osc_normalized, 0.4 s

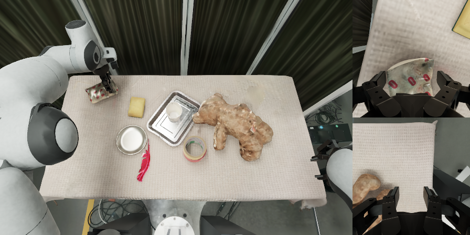R 298 -439 243, 0 1 -100, -100 -4 0, 42. L 696 347 44, -12 -5 -99, -92 -36 13, 85. Camera 204 -8 838, 38 2 -92, 4 -100 -1

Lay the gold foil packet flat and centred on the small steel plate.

[0.000, 0.000, 0.000, 0.000, 0.000, 0.000, 0.01, -0.047, -0.023, -0.055, 0.000, 0.000, 0.000, -0.99]
